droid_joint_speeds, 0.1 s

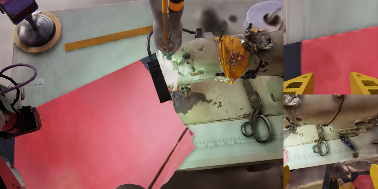R joints -13 77 97 -83 -5 -10, 274 -277 298, 45 -1 -89, -2 -100 -1, 93. L joints 29 96 53 -34 3 12, 283 379 24, 22 7 -97, 30 -96 0, 37. Camera 5 4 863, 40 7 -91, 3 -100 -7

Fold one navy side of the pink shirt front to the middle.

[0.00, 0.00, 0.00, 0.00, 0.00, 0.00, 0.00, 0.03, -0.27, 0.31, -0.65, 0.00, -0.05, 0.59]
